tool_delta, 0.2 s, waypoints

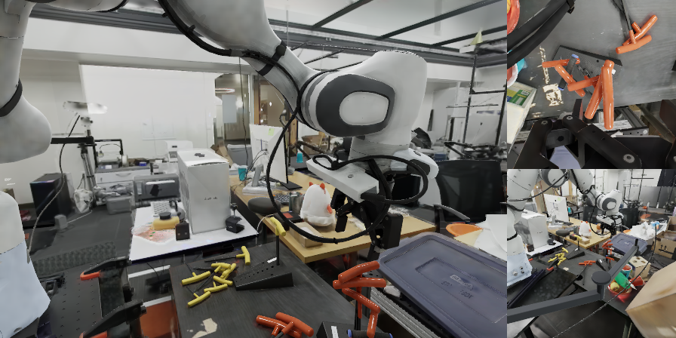R 196 251 450, -9 98 15, -33 -17 93, 88. Camera 570, 0 20 98, 100 2 0

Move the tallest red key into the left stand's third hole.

R486498500496497499500
